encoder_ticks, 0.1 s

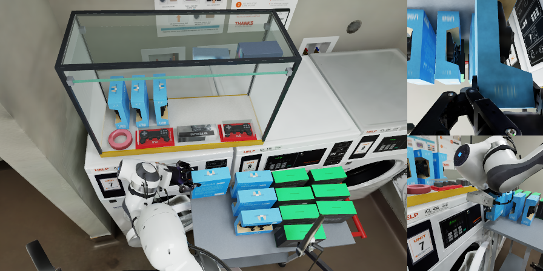R joints 43 -7 -25 -130 -62 96 125, 494 -79 13, 11 -86 -50, 99 12 1, 56. Camera 4 -12 1028, 58 -8 -81, -5 -100 7
2535,1965,1766,573,1344,3140,3466,56

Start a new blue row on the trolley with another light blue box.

2522,2000,1749,591,1371,3155,3466,16
